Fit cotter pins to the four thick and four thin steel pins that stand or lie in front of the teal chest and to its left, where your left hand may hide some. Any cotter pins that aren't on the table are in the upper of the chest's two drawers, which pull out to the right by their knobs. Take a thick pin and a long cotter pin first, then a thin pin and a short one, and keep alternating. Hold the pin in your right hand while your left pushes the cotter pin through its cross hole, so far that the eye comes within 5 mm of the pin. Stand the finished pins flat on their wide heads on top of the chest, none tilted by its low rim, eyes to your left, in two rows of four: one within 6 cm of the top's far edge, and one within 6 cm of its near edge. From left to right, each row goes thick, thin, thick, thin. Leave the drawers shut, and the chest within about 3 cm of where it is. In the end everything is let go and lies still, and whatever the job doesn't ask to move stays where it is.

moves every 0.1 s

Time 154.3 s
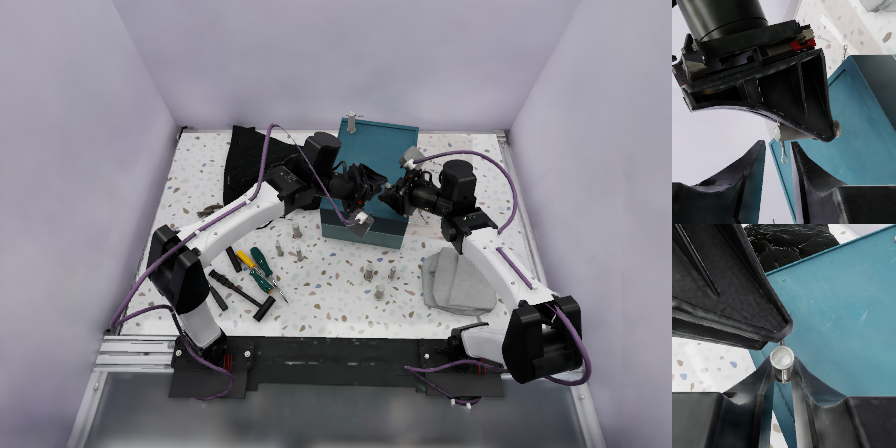C560 R527687382420525555557503582014 L528676378591541506462588472019

L498502501
L498502501
L498502501
L494502506
L492501509
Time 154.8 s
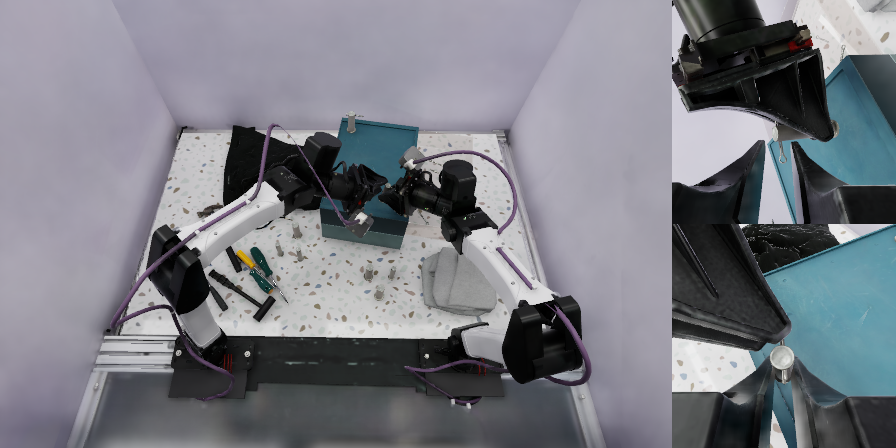C560 R527687382420526555557503582014 L528676378591542506461588472019

L490500512
L490500512
L489500513
L490500511
L491499510
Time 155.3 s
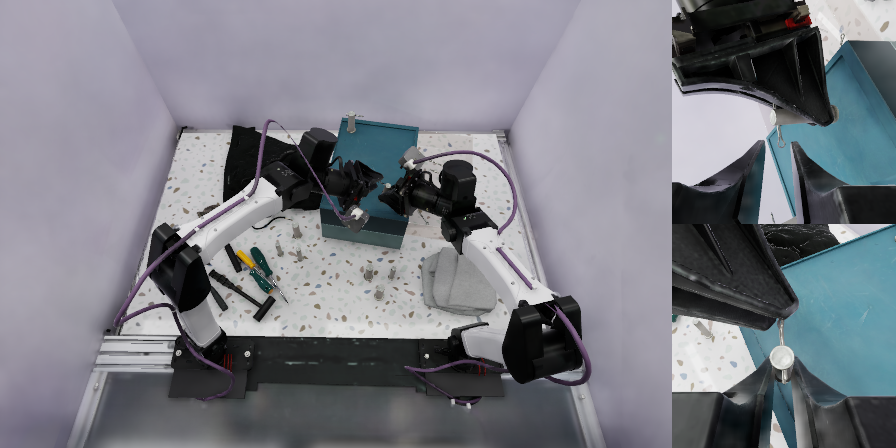C560 R527687382420526555557503582014 L525676381590543506461587472019

L491499510
L493498508
L495499506
L497499503
L497500503
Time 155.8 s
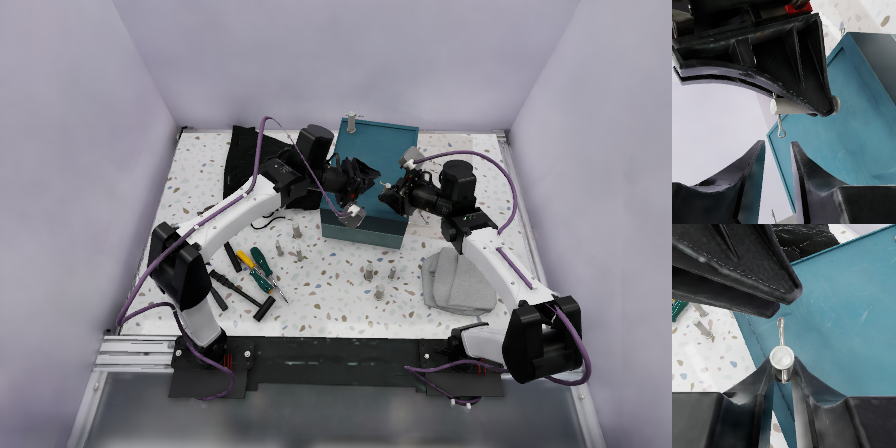C560 R527687382420526555557503582014 L524676382590542506461588472019

L497499503
L497499503
L497499503
L498499502
hold
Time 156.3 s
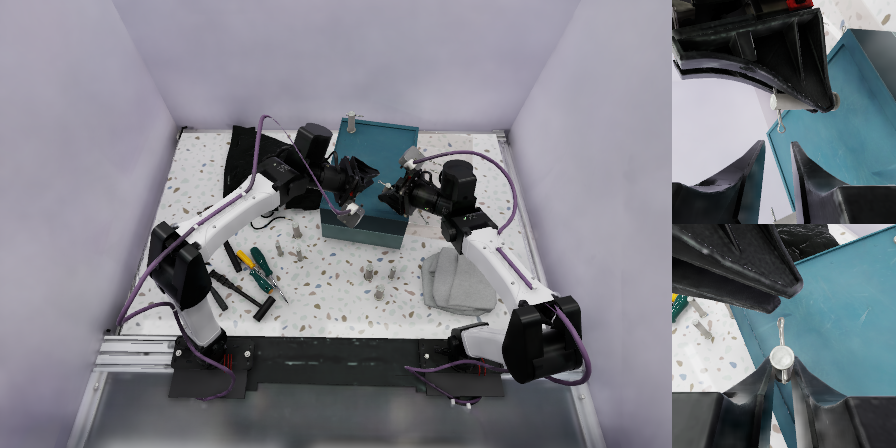C560 R527687382420525555557503582014 L523676383590542506461588471019

hold
hold
L501500501499499500481
L501500502499499500481
L501500502500499500489
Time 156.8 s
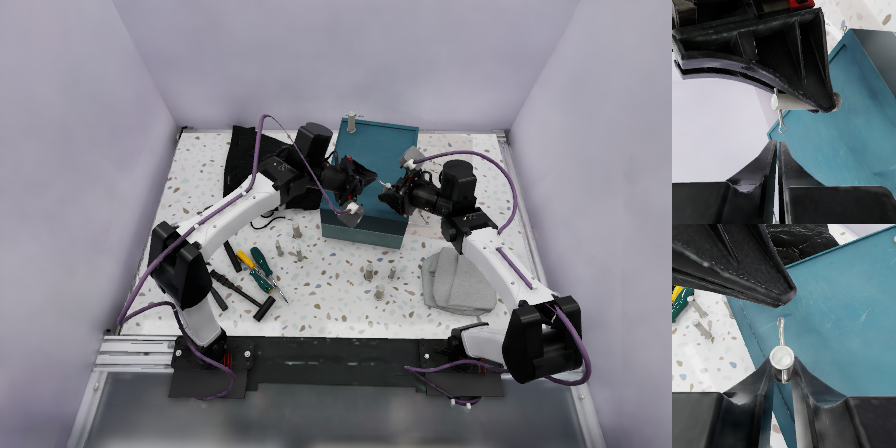C560 R527687382420525555557503582014 L524676383591542506461588471000

hold
L505501496
L510502493500500500500
L514502491
L516503491
L517503491
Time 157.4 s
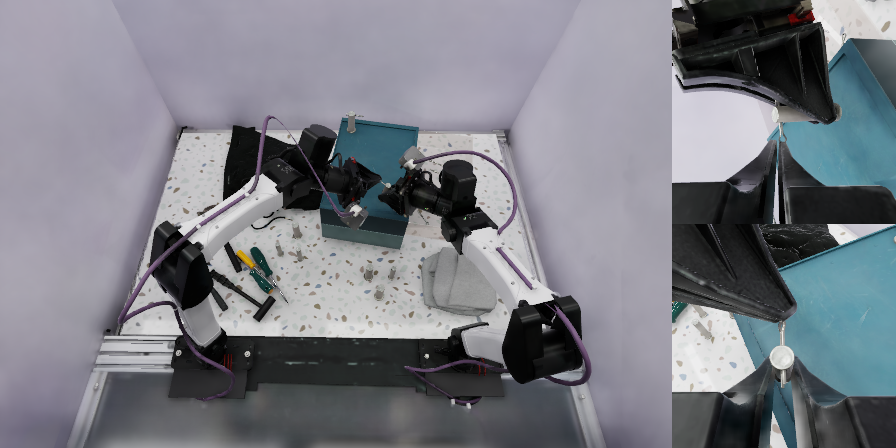C560 R527687382420525555557503582014 L526676381591542504461588472000

L517503493
L512503496
L507503499499497500500
L504503501499497500500
L504503500
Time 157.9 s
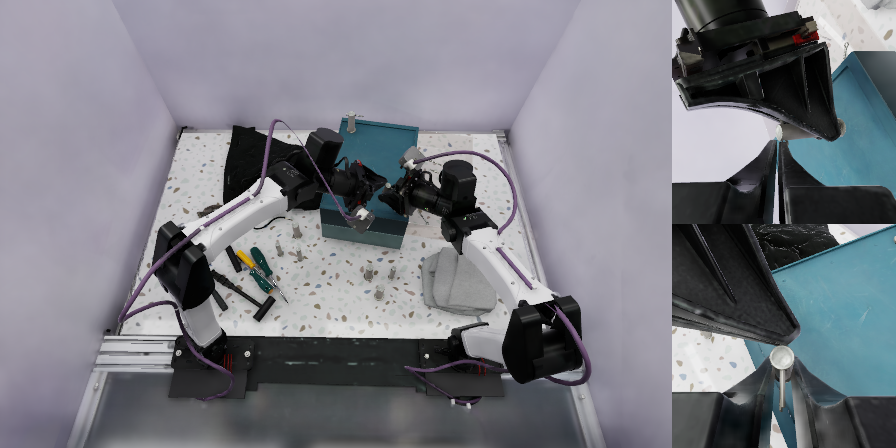C560 R527687382420525555557503582014 L529676380591542505461588472000

L500502503
L497502505
L494501506
L492501507
L492500506
